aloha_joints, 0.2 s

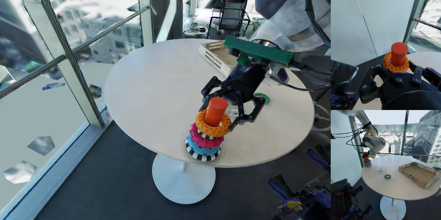R joints 4 17 9 -127 63 118 46, 463 292 126, -22 79 -57, 97 23 -4, 84. Camera 291 530 438, 61 -34 -71, -49 -87 0
[0.071, 0.301, 0.152, -2.208, 1.108, 2.054, 0.802, 0.95]

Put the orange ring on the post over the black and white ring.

[0.076, 0.320, 0.161, -2.215, 1.152, 2.103, 0.749, 0.50]
